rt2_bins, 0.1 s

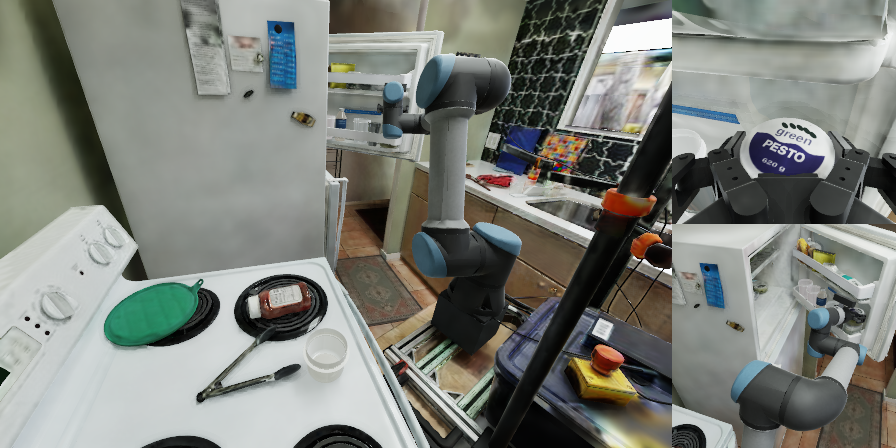R 712 -300 446, 63 -71 -31, -75 -67 0, 71. Camera -249 710 531, 72 -54 -45, -57 -82 6

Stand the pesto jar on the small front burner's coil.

0 126 131 131 121 122 128 162
